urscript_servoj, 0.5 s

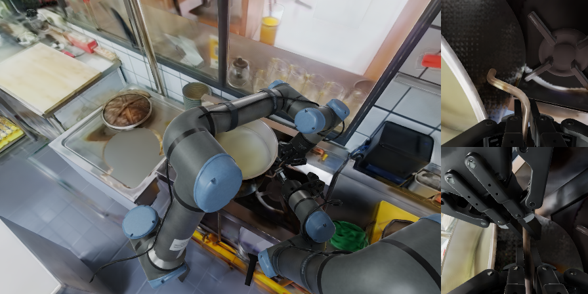R joints -36 -102 -148 44 81 69, 434 -2 198, 65 63 -43, 0 -57 -82, 9. L joints -114 -117 -75 -103 99 -31, 472 0 193, -33 31 -89, 2 -94 -33, 9. Camera -88 -62 1006, 50 31 -81, 53 -85 0
servoj([-0.6302, -1.7796, -2.5865, 0.7730, 1.4102, 1.2068]) # right
rq_move(229) # right
servoj([-1.9840, -2.0465, -1.3059, -1.8020, 1.7328, -0.5344]) # left
rq_move(228) # left

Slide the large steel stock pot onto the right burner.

servoj([-0.6236, -1.7876, -2.5787, 0.7727, 1.4026, 1.2099]) # right
rq_move(255) # right
servoj([-1.9831, -2.0442, -1.3117, -1.7897, 1.7312, -0.5337]) # left
rq_move(255) # left
